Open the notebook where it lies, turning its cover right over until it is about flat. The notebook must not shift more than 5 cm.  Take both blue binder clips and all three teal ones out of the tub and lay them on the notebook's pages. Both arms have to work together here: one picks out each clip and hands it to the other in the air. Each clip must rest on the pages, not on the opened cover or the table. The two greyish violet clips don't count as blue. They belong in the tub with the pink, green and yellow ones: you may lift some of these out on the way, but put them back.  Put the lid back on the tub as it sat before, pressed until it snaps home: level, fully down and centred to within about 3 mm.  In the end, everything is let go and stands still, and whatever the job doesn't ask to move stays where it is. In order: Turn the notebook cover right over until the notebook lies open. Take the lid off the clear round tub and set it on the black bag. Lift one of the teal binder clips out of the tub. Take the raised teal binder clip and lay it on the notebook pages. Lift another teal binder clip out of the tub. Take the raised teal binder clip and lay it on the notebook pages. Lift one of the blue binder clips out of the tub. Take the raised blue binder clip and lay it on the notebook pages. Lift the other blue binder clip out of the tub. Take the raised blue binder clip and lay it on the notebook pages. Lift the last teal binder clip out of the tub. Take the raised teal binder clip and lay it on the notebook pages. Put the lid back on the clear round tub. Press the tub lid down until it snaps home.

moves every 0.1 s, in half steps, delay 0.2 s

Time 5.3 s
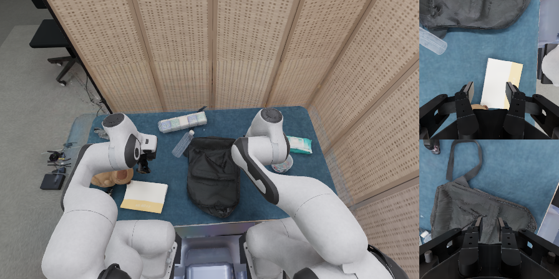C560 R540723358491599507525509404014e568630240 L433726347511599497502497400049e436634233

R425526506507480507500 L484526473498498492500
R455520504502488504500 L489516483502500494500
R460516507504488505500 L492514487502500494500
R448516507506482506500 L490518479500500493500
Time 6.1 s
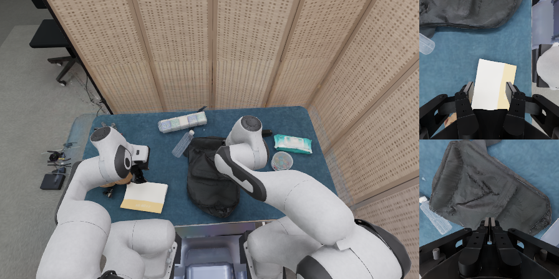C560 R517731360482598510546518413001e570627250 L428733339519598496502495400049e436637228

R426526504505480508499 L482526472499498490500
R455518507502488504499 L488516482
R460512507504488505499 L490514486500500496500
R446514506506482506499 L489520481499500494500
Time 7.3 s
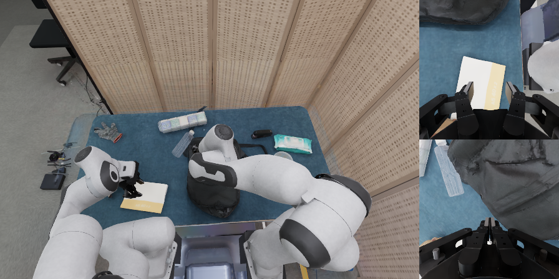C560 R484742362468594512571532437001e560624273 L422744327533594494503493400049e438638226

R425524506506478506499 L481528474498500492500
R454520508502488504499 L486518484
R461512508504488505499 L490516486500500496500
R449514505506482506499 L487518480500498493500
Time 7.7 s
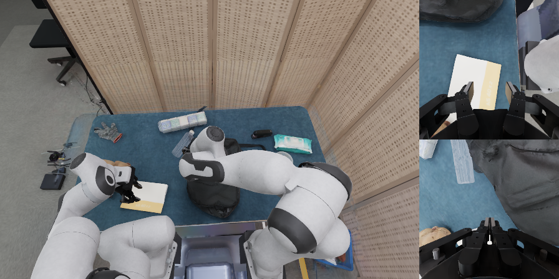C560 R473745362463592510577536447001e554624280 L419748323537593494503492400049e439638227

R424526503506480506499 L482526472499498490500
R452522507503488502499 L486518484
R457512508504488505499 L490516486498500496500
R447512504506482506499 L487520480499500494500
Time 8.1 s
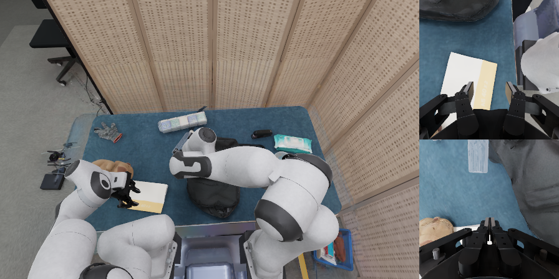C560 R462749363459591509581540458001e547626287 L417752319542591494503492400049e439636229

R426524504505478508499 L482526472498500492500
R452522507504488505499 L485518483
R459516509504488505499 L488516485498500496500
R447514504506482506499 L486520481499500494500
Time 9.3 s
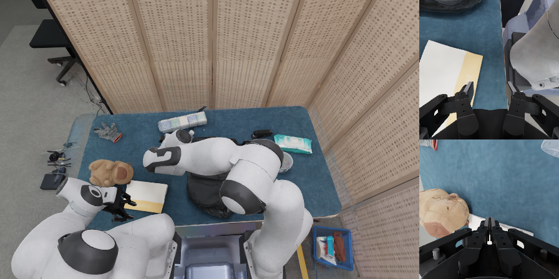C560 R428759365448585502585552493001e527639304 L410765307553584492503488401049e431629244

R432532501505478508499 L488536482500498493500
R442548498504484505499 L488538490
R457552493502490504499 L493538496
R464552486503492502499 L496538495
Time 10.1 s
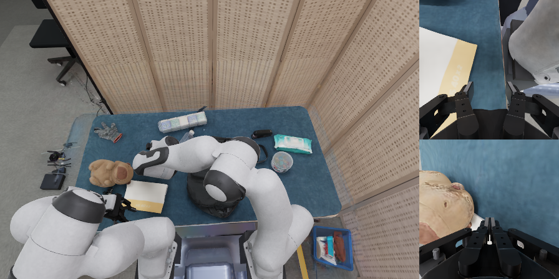C560 R413773362444583496582556511001e517652314 L409776304556582492503488401049e422626263

R494530491 L498516499
R495518497 L497512501
R498514496 L496510500
R498516496 L496510500
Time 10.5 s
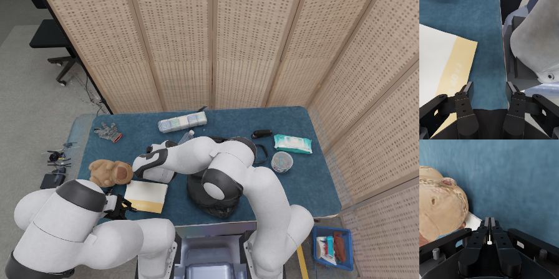C560 R413778360444583496582556511001e516654316 L409779304556582492503488401049e420625269

R496514495 L497510501
R495514497 L498508499
R497516498 L497508498
R498510499 L497506498
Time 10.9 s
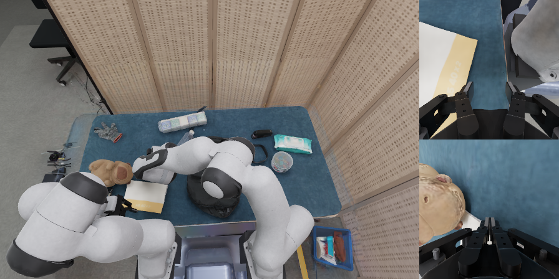C560 R412781359444583496582556511001e515656317 L408781304556582492503488401049e420625274

R498504499 L497504501
hold
hold
hold
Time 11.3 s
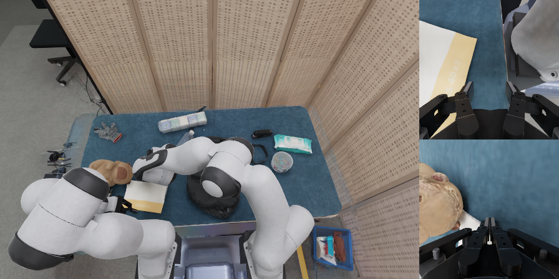C560 R412782359444583496582556511001e515657318 L408781304556582492503488401049e420626277

hold
R498506499 L497506501
R495512497 L499510502
R495514497 L499510502
R495512497500498500499 L500510504
R495510497 L500510504498498499500
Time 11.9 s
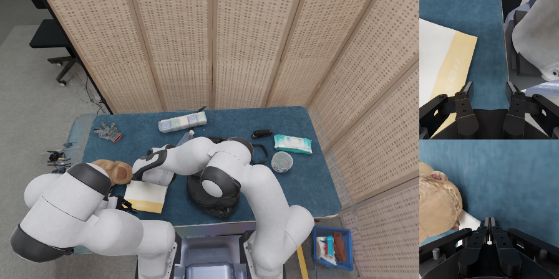C560 R412784358444583496582556511001e514658318 L408783304556582492503488401049e420626281

R495510497 L501510503
R494514498 L500510504
R496514500 L500510507
R497510501 L501508503
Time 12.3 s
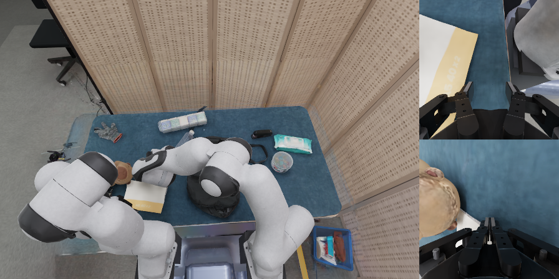C560 R411786357444583495582556512001e514659319 L408785304556582492504487401049e421627289

R498508499 L502504501
R497508501
R497510501
R500500500 L500500500
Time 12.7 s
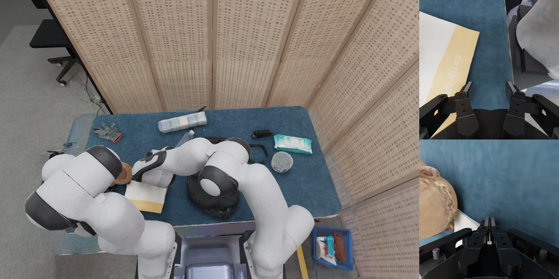C560 R411787357444583496582556512001e513660320 L407786305556582491504487401049e421628294

hold
hold
hold
hold
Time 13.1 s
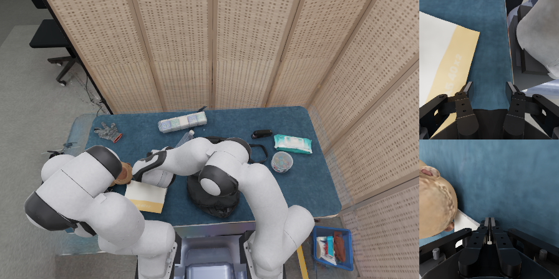C560 R411787357444583496582556512001e513660320 L408786305557582492504488401049e421628293

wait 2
R498498499 L502498504
R497498498 L502496508
R497498493 L502498511
R498500492 L502500511
R501500491 L502502508
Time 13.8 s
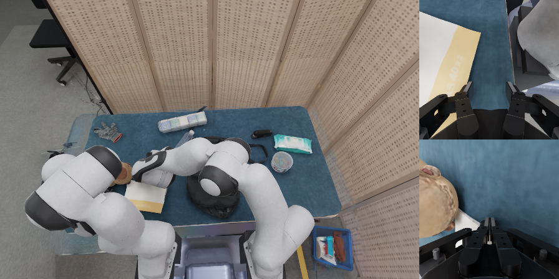C560 R410787356444583496582556512001e513660320 L408786306557582492504487401049e421628294

R499500490 L501502506
R500500488
R499502487
R498502484
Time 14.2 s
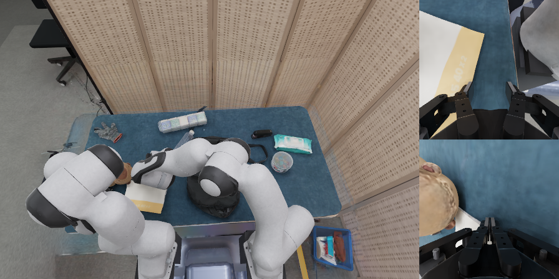C560 R410787356444583497582556512001e513660319 L408786307557582492504487401049e422628295

R498500484
R497500486 L500500504
R499500487 L500500504
R499500487 L500500504
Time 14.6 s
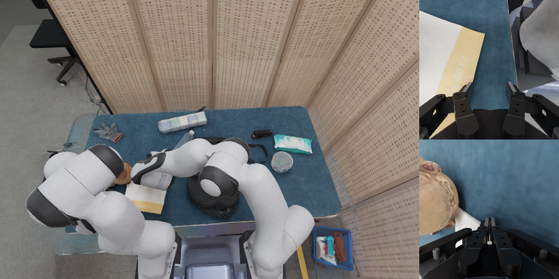C560 R410787355444583497582556512001e513660319 L408786306557582491504487401049e422628295

R499500487 L500500504
R499500487 L500500504
R499500487 L500500504
R499500487 L500500504
R499500487 L498500506
R499500487 L498500506
R499500487 L498500506
R499500487 L498498506
R499500487 L500498504
R499500487 L500498504
R498498489 L500498504
R498494489 L500498504
R498490489 L500498504
R498488489 L500498504
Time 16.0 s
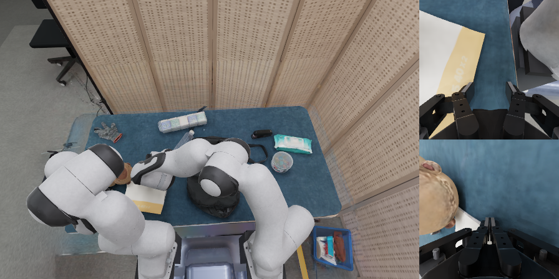C560 R410787355444583497582556512001e513660319 L408786306557582491504487401049e422628295

R499488487 L500498504
R500486488 L500498504
R500484488 L500498504
R499482487 L500498504
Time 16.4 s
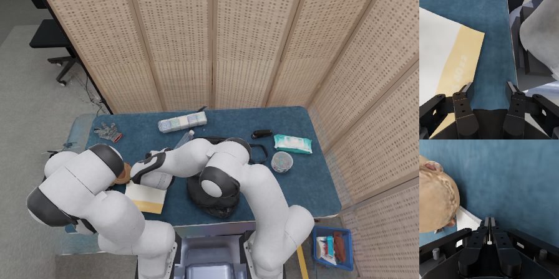C560 R410784355444583497582556512001e514658318 L408786306557582491504487401049e422628295

R498482489 L500498504
R499480487 L500498504
R499476487489498502499 L500498504
R500474488479498503499 L500498504
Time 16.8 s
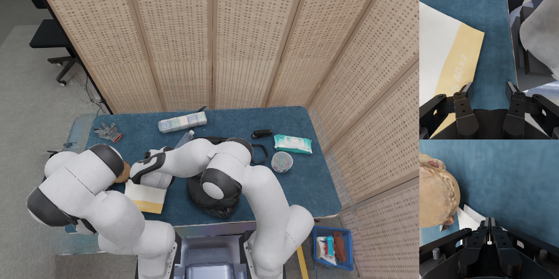C560 R410780355444583497582556512001e515655316 L408786306557582491504487401049e422628295

R500470486469496504499 L500498504
R498466484466496504499 L500498504
R498464482463498505499 L500498504
R499466480462498504499
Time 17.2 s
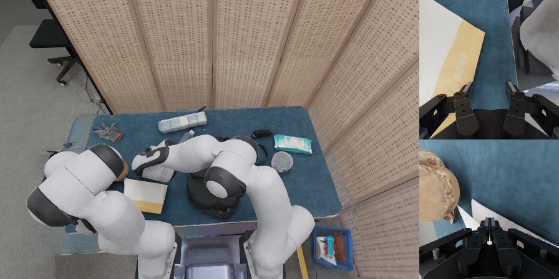C560 R410773353441579481580560501001e519652317 L408786307557582492504487401049e422628295

R498468477462498504499
R495468475462498504499
R494472472462498507499
R495474475462498507499
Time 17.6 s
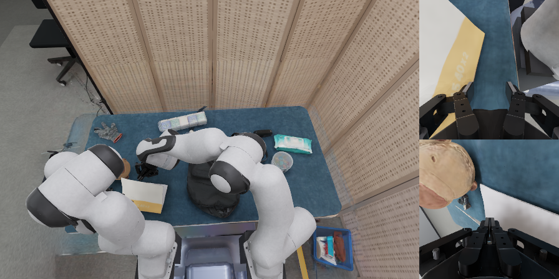C560 R410766349439569461578560485001e523652320 L408786307557582492504487401049e422628295

R496484473478500505499
R494488470494500501499
R492492461
R496498455
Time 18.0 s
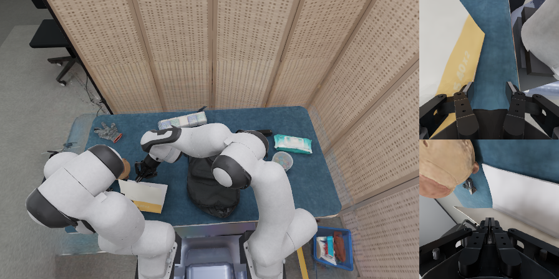C560 R409761345437559450576560475001e525652322 L408786307557582492504487401049e422628294

R503504462 L487474499
R503504466 L473448497
R495484482 L466428494
R498480482 L468432487e498502334
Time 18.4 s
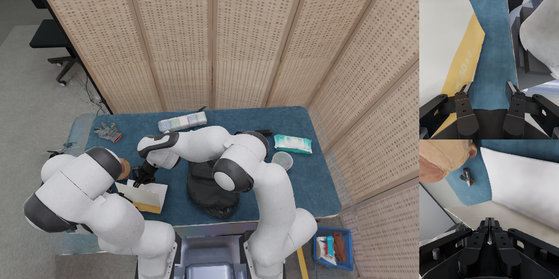C560 R408761337438560450577559475001e525650319 L405781308556582491503487401049e421627284

R499488476 L470438488
R498490477 L470438495
R497486479 L472436503
R498488477 L476436511497498501500
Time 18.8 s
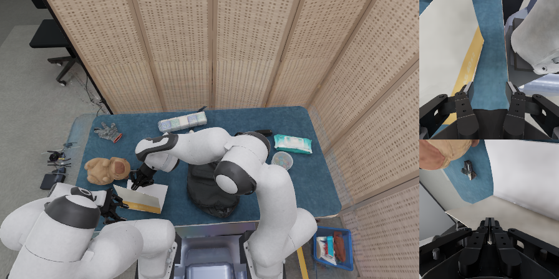C560 R407758333438560450577559475001e525647317 L398767307557582493504488401049e421627256

R498490477 L479438517
R499494487 L484444528494494501500
L489448538493492500500
L496454543493492500500
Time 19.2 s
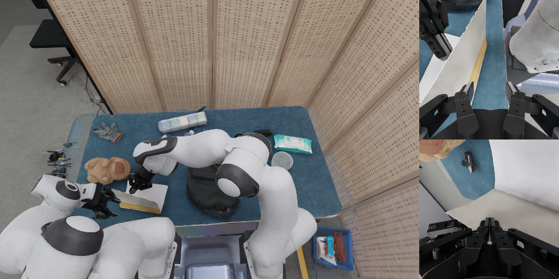C560 R407756328438560450577559475001e526646315 L393755311556582493507486401049e424628249

L497470527496496500500
L497478519496496500500
L500482519497496498500
L499478523496496500500
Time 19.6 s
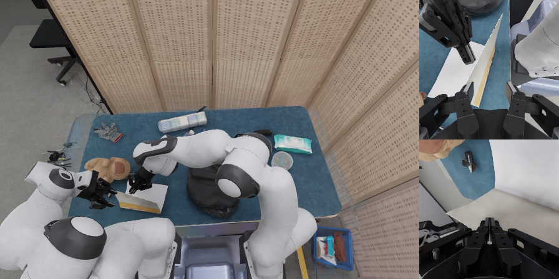C560 R407756329438560450577559475001e526645314 L392747318556582493512483402049e424628249

L498484518
L498488511
L499490509
L499490509497498501500
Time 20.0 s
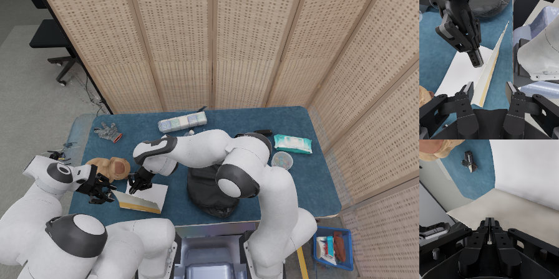C560 R407755329438560450577559475001e526645314 L392743323556582493514482403049e424628250

L499492509
L499494509498498499500
L499492509
L501496503
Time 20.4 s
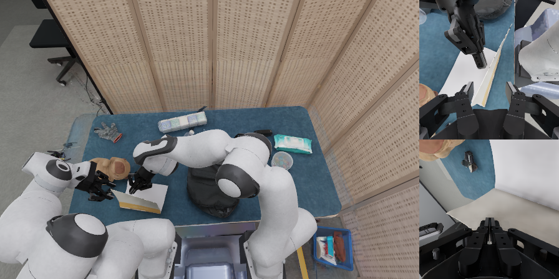C560 R407755329438560450577559475001e526645314 L392741325556582493515481403049e424628251

hold
L500502496
L499502497
L499502497
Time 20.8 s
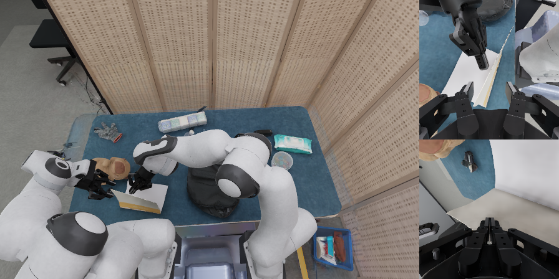C560 R407755329438560450577559475001e526645314 L392741326557582493515481403049e424628252

hold
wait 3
L500528496498500499511
L498554492500500500511
L496568483502498501508
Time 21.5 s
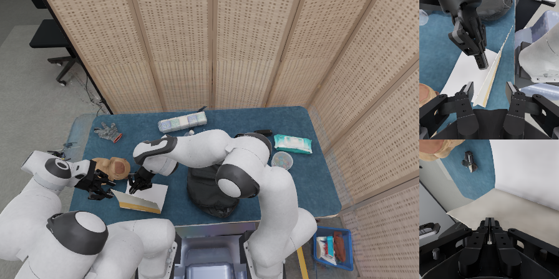C560 R407755329438560450577559475001e526645314 L392741325557582492515480403051e424627253

L497558479
L493528460506500499500
L489510443507500500500
R504490527 L490500441507500500500
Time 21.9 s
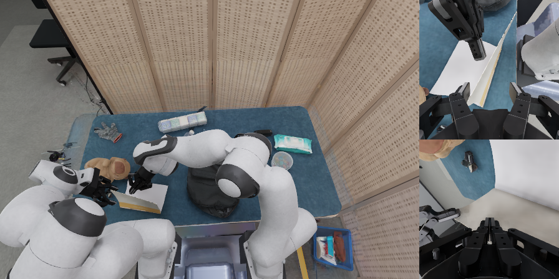C560 R407755329438560450577559475001e526645315 L391754320557582493515481403060e423627256

R507478555 L495502449507500500500
R510470569 L495510461504502500500
R509472563 L493514462504502500500
R508476558 L495516461507500500500
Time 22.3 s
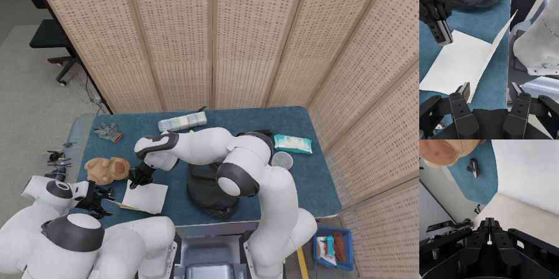C560 R408751338437560450576560475001e527646316 L390754309558582497515486402060e425628249

R507476559 L496516459507500500500
R509474563 L495520461506500502500
R509476563 L495522463504500500500
R507476559 L496524466504500500500
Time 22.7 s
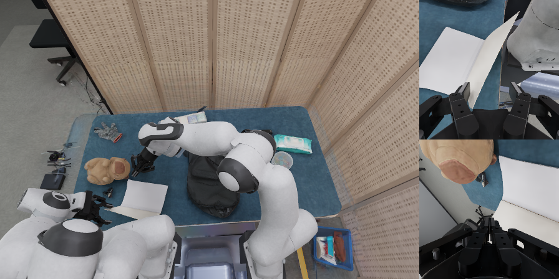C560 R410746351437560450576560475001e529647319 L389757301558581501515490402060e426629246

R532484535498510492499 L494530465506500499500
R553494510497518486499 L493534467506500502500
R561498494500518486499 L495534471504500500500
R532496495500510493499 L497518486
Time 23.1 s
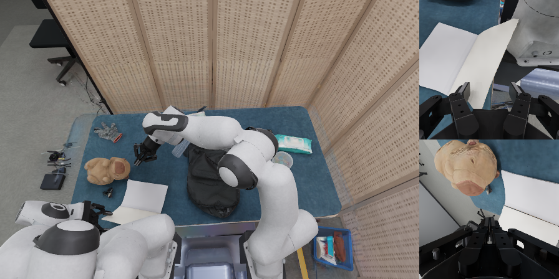C560 R416743360437562453577555469001e531647319 L388763293559581504516494401060e426629246

R522498502499508494499 L497516491
R525502502498510492499 L495516492502502501500
R531498501500510493499 L496520488
R524494496500508496499 L498516492
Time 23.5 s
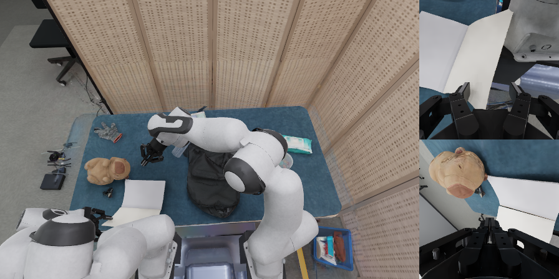C560 R422743360437565457578551463001e534641315 L387767290558581505515495401060e424628249

R517498499500508496499 L498512496
R519502500500506496499 L498510496
R517498499500506496499 L499510494
R517498499499506494499 L499512494
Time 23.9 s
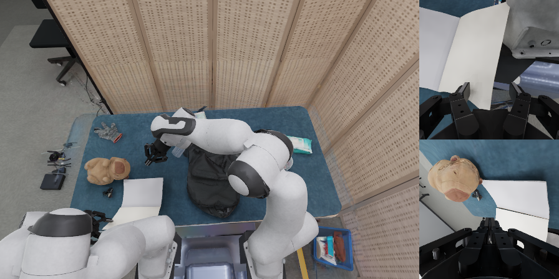C560 R426742360437567461577548459001e536639312 L387769289558581505515495401060e422628252

R516500501499506494499 L498512496503500499500
R510500499 L498508499
R506500499
hold
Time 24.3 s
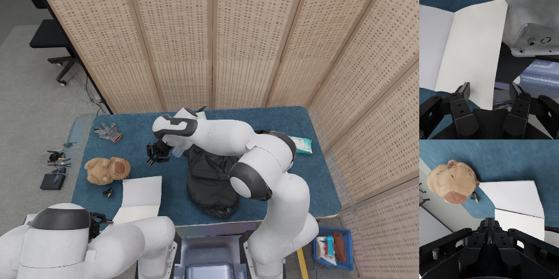C560 R428742360437568462577546456001e537637310 L387771288559581506515496401060e421627254

hold
hold
hold
hold
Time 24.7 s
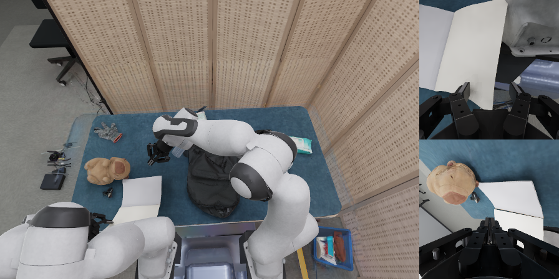C560 R428742360438569462577546456001e537637310 L387771288559581506515496401060e421627255

hold
L501498503513502501500
L500496504528504501500
L502494501535502501500
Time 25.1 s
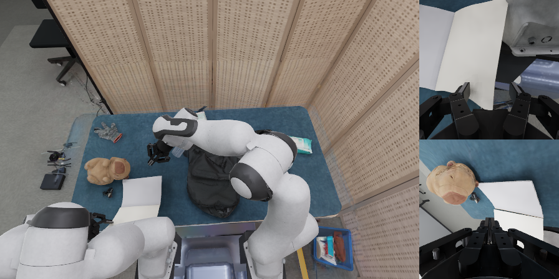C560 R428742360438569463577546456001e537637310 L387771288558581508514499401060e421628252

L503494499533504500500
L502494504533506500500
L501494506533506500500
L500492504533504500500
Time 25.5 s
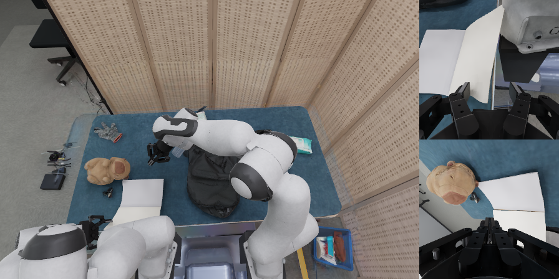C560 R428742360438569463577546456001e537637310 L387769289558577526510525404060e424632241

L500492504533504500500
L500492504533506500500
L500492504533506500500
L500492504533506500500
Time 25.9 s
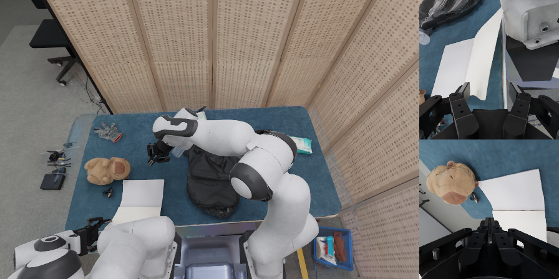C560 R428742360438569463577546456001e537637310 L387768290559569543507548413060e425637230

L500492504533504500500
L500492504533504500500
L499492502533506500500e508566429
L497494501531506501500e511578424
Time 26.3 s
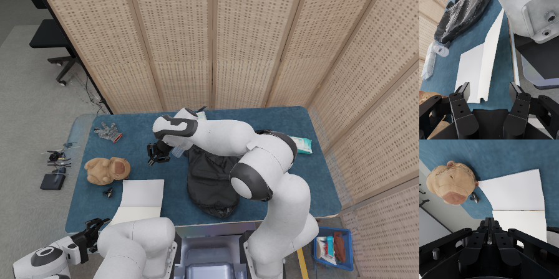C560 R428742360438569463577546456001e537637310 L387766292560556556504568427060e425646219

L497494501533506500500
L499496497519502500500
L498498496e504512491
Le502500501
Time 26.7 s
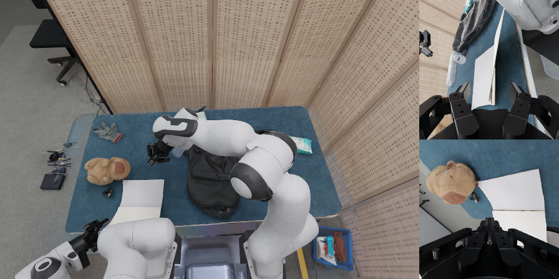C560 R428742360438569463577546456001e537637310 L387766292562543566502582443060e427657208

hold
hold
hold
hold
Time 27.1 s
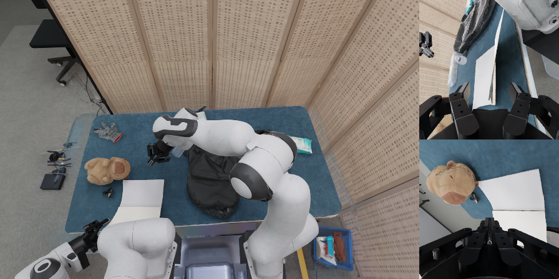C560 R428742360438569463577546456001e537637310 L387765292562544565502582442060e427658207

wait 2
L501500498500500500460
L501502498500500500460
L501502498500502500460e509518487
L500502500500502500460e507518485
L498500499500500500461
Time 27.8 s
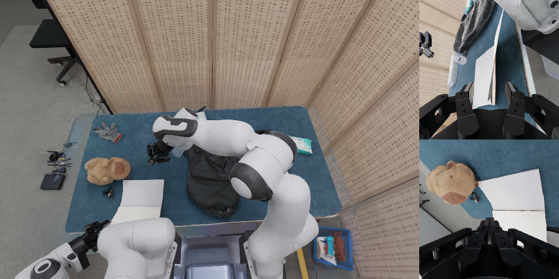C560 R428742360438569463577546456001e537637310 L387766292562545564501582442039e427659206

L500500496498498499470
L502500497498500499479
L502498501500500500488
L490490515491504499500
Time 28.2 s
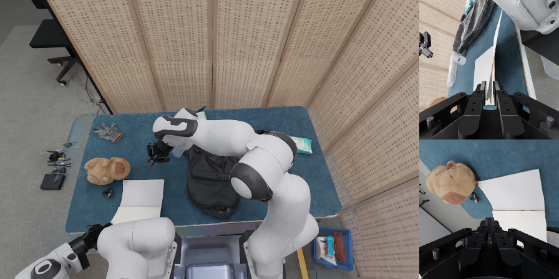C560 R428742360438569463577546456001e537637310 L387766292562545564501581442007e428661205

L484482525481508500500
L477478535476514501500
L477478532478514500500e451478528
L474484529483516501498e447492523
